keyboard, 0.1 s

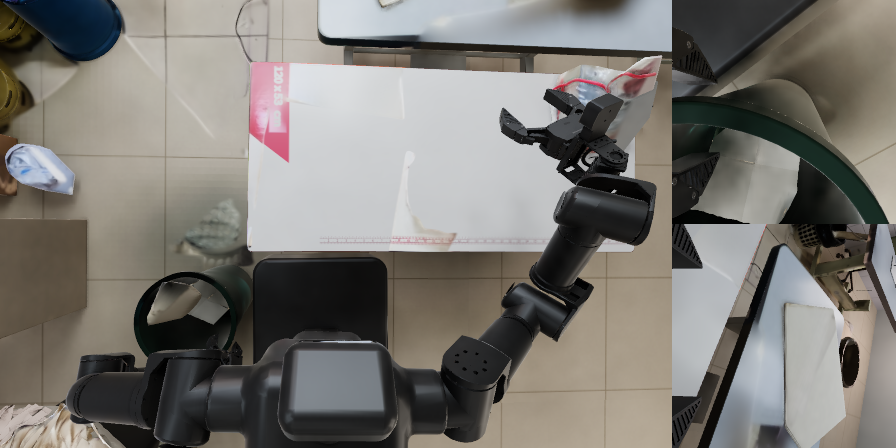R 465 753 285, -31 60 73, 92 0 40, 108. L -323 1230 -422, -21 97 15, -82 -26 51, 64. Camera 1754, 6 100 0, 100 -6 0

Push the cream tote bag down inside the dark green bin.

L> d4 r17 s3 x1
